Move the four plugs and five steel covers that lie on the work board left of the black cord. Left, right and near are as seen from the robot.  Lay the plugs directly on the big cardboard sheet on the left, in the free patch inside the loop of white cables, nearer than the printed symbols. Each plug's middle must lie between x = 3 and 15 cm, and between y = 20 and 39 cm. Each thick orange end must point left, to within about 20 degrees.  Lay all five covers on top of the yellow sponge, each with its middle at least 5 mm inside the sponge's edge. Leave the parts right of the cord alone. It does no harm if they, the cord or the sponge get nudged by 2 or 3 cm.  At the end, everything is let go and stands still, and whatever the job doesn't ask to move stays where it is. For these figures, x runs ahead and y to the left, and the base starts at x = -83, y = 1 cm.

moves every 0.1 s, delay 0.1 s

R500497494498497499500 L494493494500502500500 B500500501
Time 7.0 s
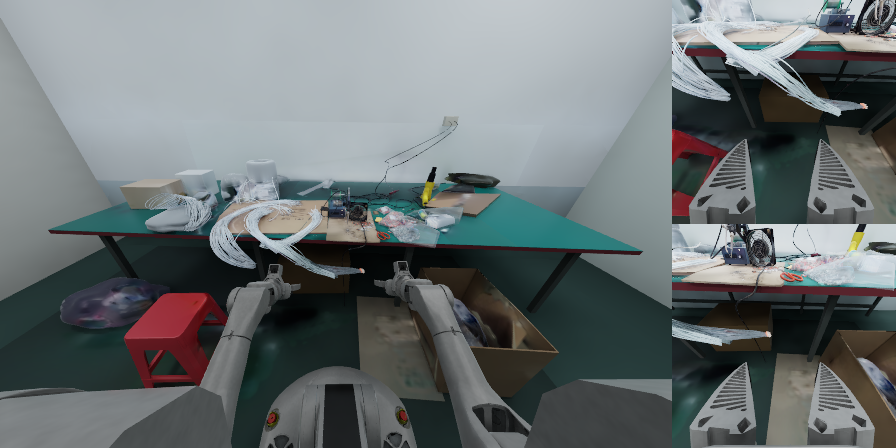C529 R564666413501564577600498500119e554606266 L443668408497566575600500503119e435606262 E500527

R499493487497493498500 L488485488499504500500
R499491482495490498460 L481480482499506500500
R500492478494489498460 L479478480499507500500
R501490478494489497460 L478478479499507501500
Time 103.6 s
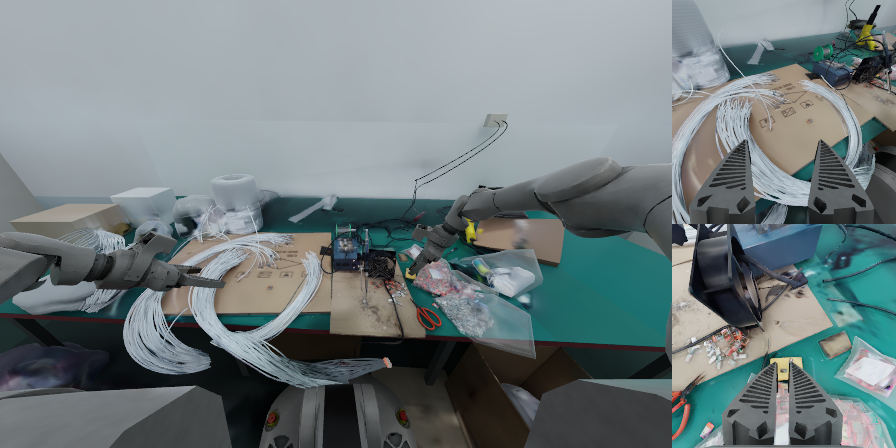C528 R582638403468594514541501591020e606526311 L399609362534571562588500452119e382557228 E500527

R497484495501503500500
R493485490502505500500
R485489483504508502495
R479494478506510503495
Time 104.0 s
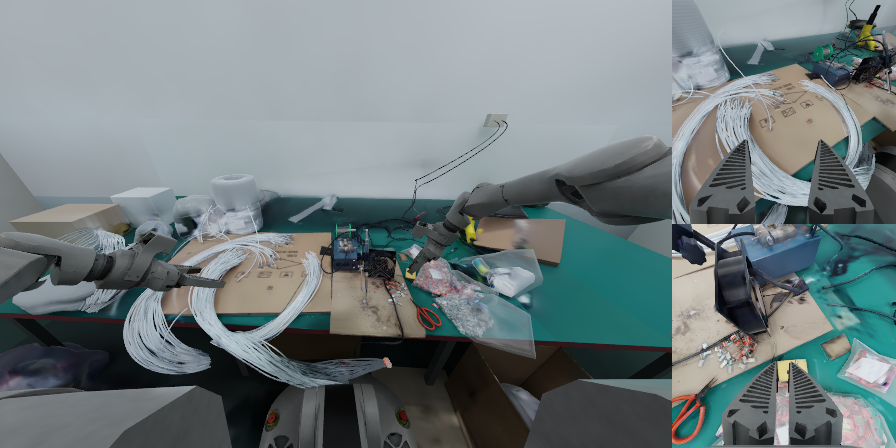C528 R578634399468593518547499588017e612520306 L399609362534571562588500452119e382557228 E500527

R477497474506511504494
R477498474505510505500
R477499473505510505500
R477500474505511505500
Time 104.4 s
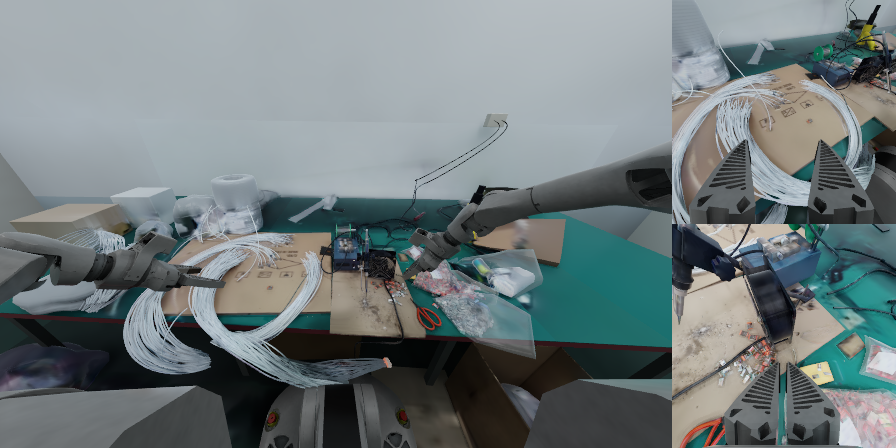C528 R569634389466589530560496580011e621516294 L399609362534571562588500452119e382557228 E500527

R476498474505510505500
R476496473505510505500
R476495473504510506500
R475495474504510507500
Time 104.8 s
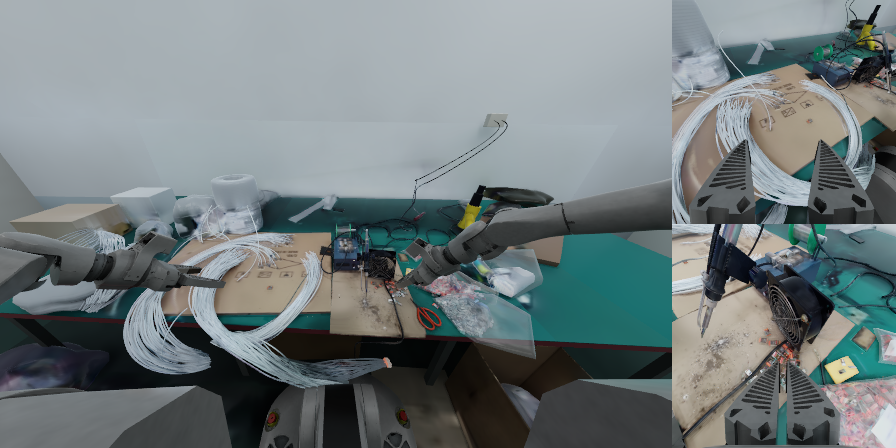C528 R559634378464584541571496570011e628519282 L399609362534571562588500452119e382557228 E500527

R478496477504509506500
R479495480504507505500
R483495485504506505500
R490496492502503503500
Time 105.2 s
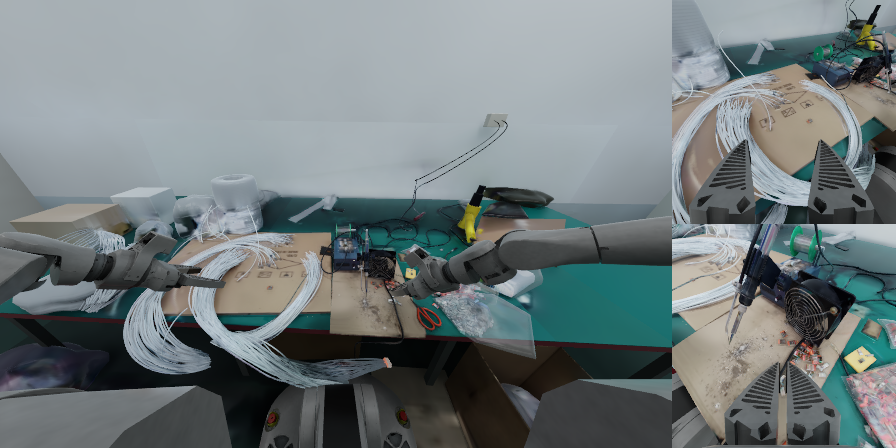C528 R551633369463579548578499562011e631524273 L399609362534571562588500452119e382557228 E500527

R494500495502502502500e501501495
R494503496502502501500
R493502497502502501500
R494503496502502501500
